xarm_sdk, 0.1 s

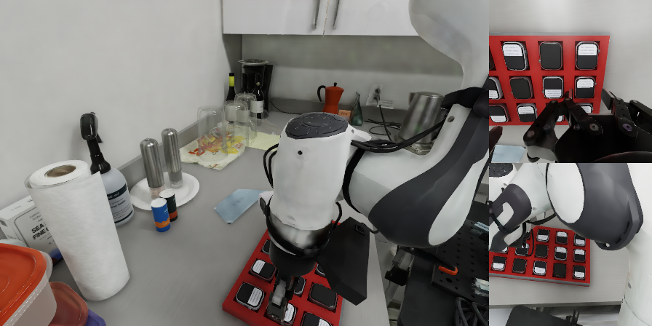R 358 394 55, 1 2 -100, -23 97 1, 56. Camera 248 645 483, 56 -67 -48, -76 -65 2
arm.set_servo_cartesian([357.8, 393.7, 55.0, 179.2, 0.7, -166.5])
arm.set_gripper_position(541)

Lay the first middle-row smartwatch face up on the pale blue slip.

arm.set_servo_cartesian([357.9, 394.1, 43.3, 180.0, 0.0, -166.5])
arm.set_gripper_position(539)
